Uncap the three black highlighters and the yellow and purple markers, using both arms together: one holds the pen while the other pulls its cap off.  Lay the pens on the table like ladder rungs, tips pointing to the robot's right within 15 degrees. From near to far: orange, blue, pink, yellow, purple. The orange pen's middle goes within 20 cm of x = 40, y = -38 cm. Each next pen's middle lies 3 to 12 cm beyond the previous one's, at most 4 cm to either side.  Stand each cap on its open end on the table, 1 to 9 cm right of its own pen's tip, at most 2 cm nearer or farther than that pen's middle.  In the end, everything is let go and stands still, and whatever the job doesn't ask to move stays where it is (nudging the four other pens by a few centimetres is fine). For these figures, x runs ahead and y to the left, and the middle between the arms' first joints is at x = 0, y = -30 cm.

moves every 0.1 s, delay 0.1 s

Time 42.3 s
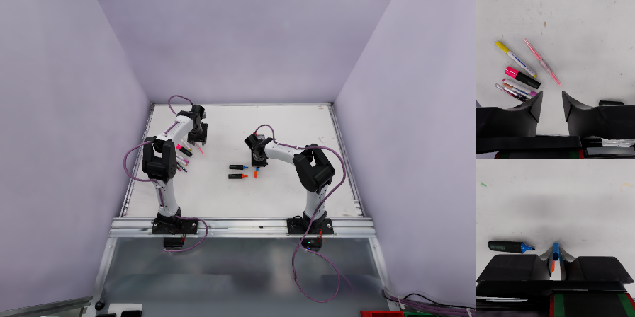C561 R523743373501594533600499502015 L443726401491593535600508505042

R503504497 L464495526515471503500
R503504497 L463495526515471503500
R503504497 L463497525516471502500
R503504497 L463501522516471502500
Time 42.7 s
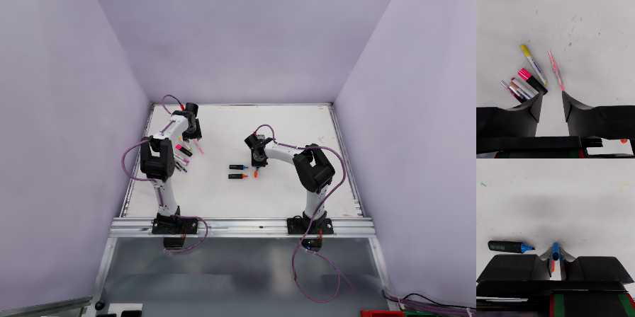C561 R523743373501594534600499502015 L434725407480589541595507531042

R503504497 L472503516512478502500
R503504497 L475507513511480502500
R503504497 L478507512511482502500
R503504497 L477510511511482502500
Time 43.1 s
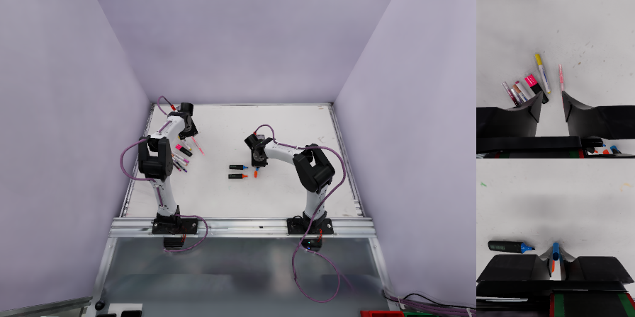C561 R523743373501594534600499502015 L428726411471584546587502550042

R503504497 L479508508509486502500
R503504496 L481507508508487502500
R503504497 L483506507508489502500
R503504496 L484507506507489502500
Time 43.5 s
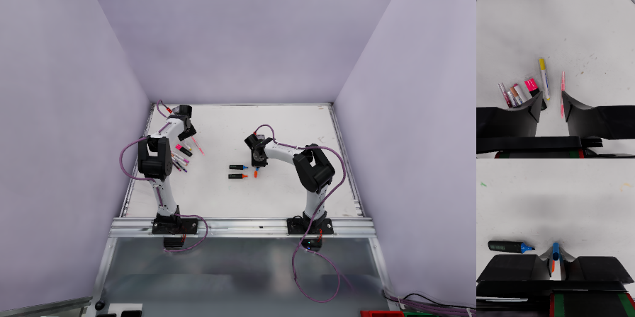C561 R523743373501594534600499502015 L425728413466581548580498560042

R503504497 L483509505507490502500
R503504497 L483508505507490502500
R503504497 L483508505507490502500
R503504496 L485505504506491503500
